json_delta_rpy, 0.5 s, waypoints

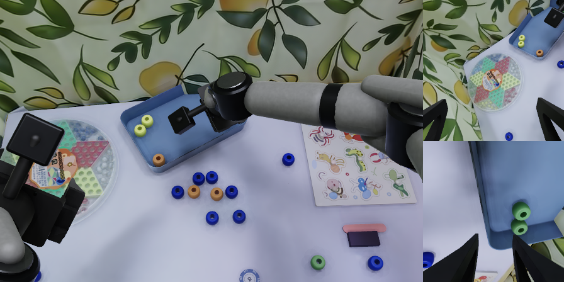R 523 -43 90, 22 -7 -97, 94 30 19, 34. L 282 239 368, 80 -2 -59, -34 -83 -43, 89. Camera 12 48 827, 53 -7 -85, -13 -99 0

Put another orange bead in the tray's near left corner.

{"right": {"position": {"x": -135.0, "y": 29.9, "z": -16.3}, "rotation": {"roll": 3.4, "pitch": 11.0, "yaw": 2.7}}}
